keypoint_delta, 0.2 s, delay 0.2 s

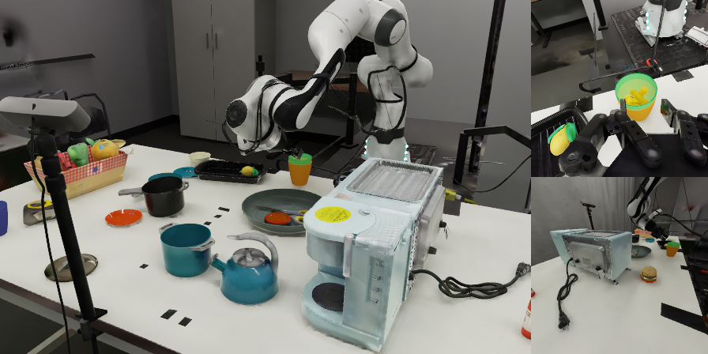R 85 430 1335, 46 54 71, 77 16 -62, 52. Camera 555, 0 36 93, 100 0 0

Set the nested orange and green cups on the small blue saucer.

R501500498499497500493499507
